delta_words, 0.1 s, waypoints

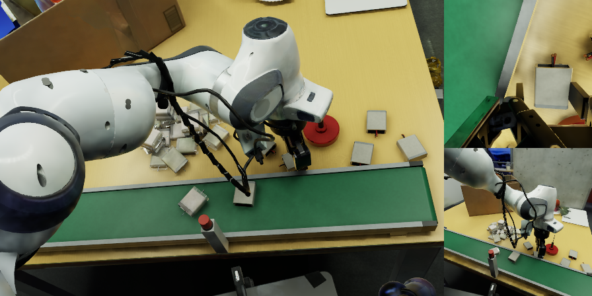R -27 843 477, 5 99 -13, -30 14 94, 54. Camera 871, -19 84 52, 98 22 0

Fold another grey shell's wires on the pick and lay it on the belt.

R down 12 away 6 tipaway 2 tipleft 1 open 1
